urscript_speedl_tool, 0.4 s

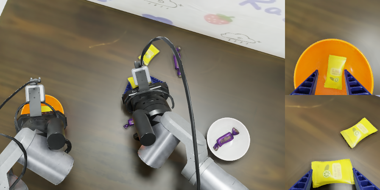R -7 999 277, -22 66 71, 96 1 29, 61. L -273 957 173, -24 83 50, 97 19 15, 42. Camera 1009, 0 97 23, 100 0 0

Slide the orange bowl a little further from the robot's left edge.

speedl(in_tool([0.028, 0.000, -0.023, 0.00, 0.00, -0.01]), a=5) # right
rq_move(205) # right
speedl(in_tool([0.005, -0.122, -0.065, -0.69, -0.33, -0.38]), a=5) # left
rq_move(149) # left
